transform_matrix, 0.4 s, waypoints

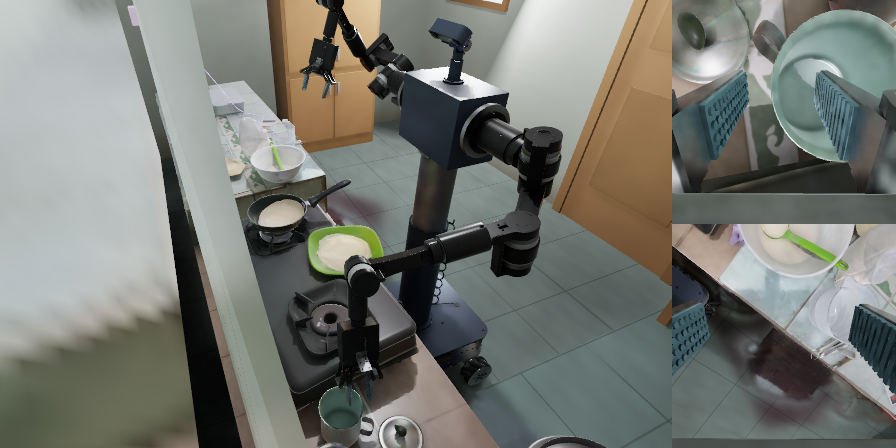R 301 -492 525, 30 0 -95, 61 -76 19, 84. L 577 566 127, 10 33 -94, 99 -10 7, 45. Camera 835 1037 1057, -31 -74 -59, -92 38 0
right matrix: 0.728 0.615 0.304 0.301 0.644 -0.765 0.004 -0.492 0.235 0.193 -0.953 0.525; gripper: 0.084
left matrix: 0.069 0.992 0.103 0.577 0.939 -0.100 0.330 0.566 0.337 0.074 -0.938 0.127; gripper: 0.045

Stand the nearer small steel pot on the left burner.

right matrix: 0.727 0.615 0.304 0.301 0.645 -0.764 0.003 -0.492 0.234 0.194 -0.953 0.525
left matrix: 0.068 0.992 0.103 0.576 0.939 -0.099 0.329 0.570 0.336 0.074 -0.939 0.098; gripper: 0.038
